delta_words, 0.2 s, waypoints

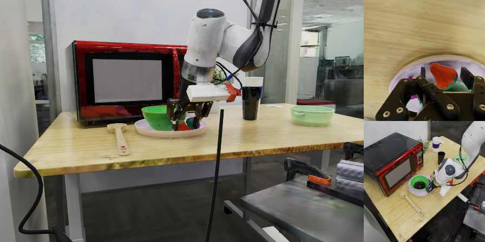R 11 191 844, -17 93 33, -90 -1 -43, 66. Camera 219, 0 20 98, 100 0 0

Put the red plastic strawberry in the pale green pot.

R left 4 down 7 away 3 tipaway 0 open 1
